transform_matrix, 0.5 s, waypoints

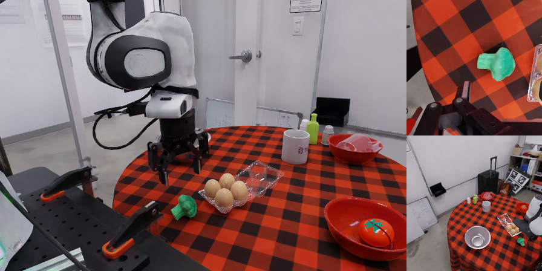R 366 -22 107, 0 -1 -100, 95 -30 1, 82. Camera -16 -399 416, 73 59 -36, 62 -78 -3
matrix: 0.301 0.954 0.003 0.366 0.954 -0.301 -0.010 -0.022 -0.008 0.006 -1.000 0.107; gripper: 0.082

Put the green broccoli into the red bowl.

matrix: 0.283 0.959 -0.003 0.368 0.959 -0.283 -0.005 -0.019 -0.005 -0.002 -1.000 0.018
